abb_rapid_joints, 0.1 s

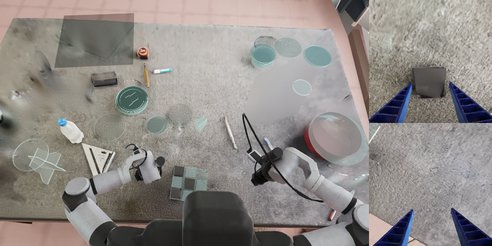R joints -47 -88 44 -124 -84 74 -78, 316 -289 144, 14 11 -98, 62 -79 0, 62. L joints -48 57 -59 -112 49 84 -10, 349 224 18, 20 14 -97, 57 -82 0, 63. Camera 31 58 1263, 44 -1 -90, 3 -100 2
T_ROB_R: MoveAbsJ [-47.3,-88.0,43.7,-123.9,-84.0,74.1,-77.6], vmax, fine, tool0;
T_ROB_R: g_MoveTo 62.2;
T_ROB_L: MoveAbsJ [-48.2,57.0,-59.2,-111.7,48.8,83.7,-10.2], vmax, fine, tool0;
T_ROB_L: g_MoveTo 62.8;

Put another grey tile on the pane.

T_ROB_R: g_MoveTo 62.8;
T_ROB_L: MoveAbsJ [-48.1,57.0,-59.3,-111.7,48.7,83.4,-10.3], vmax, fine, tool0;
T_ROB_L: g_MoveTo 61.2;
